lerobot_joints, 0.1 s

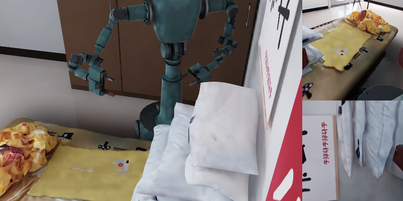R joints 115 -54 99 76 100 -62 -157, 558 -532 712, 75 65 -10, -5 -9 -99, 86. L joints -67 -78 142 -118 -41 39 51, 276 18 500, 13 -94 -32, -98 -17 8, 86. Base. Head 0 43. Camera 1988 -756 1610, -79 24 -56, 29 96 0
{"right_j1.pos": 115.4, "right_j2.pos": -54.5, "right_j3.pos": 99.3, "right_j4.pos": 76.4, "right_j5.pos": 100.4, "right_j6.pos": -61.6, "right_j7.pos": -157.0, "right_grip.pos": 100, "left_j1.pos": -67.4, "left_j2.pos": -78.2, "left_j3.pos": 141.6, "left_j4.pos": -118.4, "left_j5.pos": -41.0, "left_j6.pos": 38.8, "left_j7.pos": 50.5, "left_grip.pos": 100, "forward.pos": 0.0, "left.pos": 0.0, "turn_left.pos": 0.0, "pan.pos": 0.0, "tilt.pos": 42.9}

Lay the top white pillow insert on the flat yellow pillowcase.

{"right_j1.pos": 115.4, "right_j2.pos": -54.5, "right_j3.pos": 99.2, "right_j4.pos": 76.4, "right_j5.pos": 100.4, "right_j6.pos": -61.6, "right_j7.pos": -157.0, "right_grip.pos": 100, "left_j1.pos": -67.4, "left_j2.pos": -78.2, "left_j3.pos": 141.6, "left_j4.pos": -118.4, "left_j5.pos": -41.0, "left_j6.pos": 38.8, "left_j7.pos": 50.5, "left_grip.pos": 100, "forward.pos": 6.9, "left.pos": 1.2, "turn_left.pos": 1.2, "pan.pos": 0.0, "tilt.pos": 42.9}
